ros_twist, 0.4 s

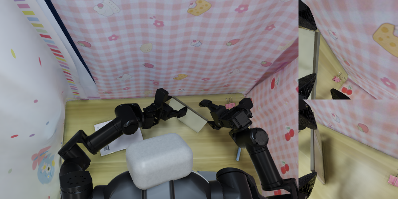R 368 -250 145, 35 36 -86, -75 -44 -49, 92. L 436 -144 139, 48 -68 -56, -66 -70 27, 92. Camera 51 11 1298, 33 0 -94, -4 -100 -1

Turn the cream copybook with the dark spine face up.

right_twist: {linear: {x: 0.047, y: 0.032, z: 0.023}, angular: {x: -0.22, y: -0.33, z: 0.31}}
right_gripper: {position: 0.092}
left_twist: {linear: {x: 0.014, y: 0.049, z: 0.017}, angular: {x: -0.18, y: -0.27, z: 0.32}}
left_gripper: {position: 0.092}
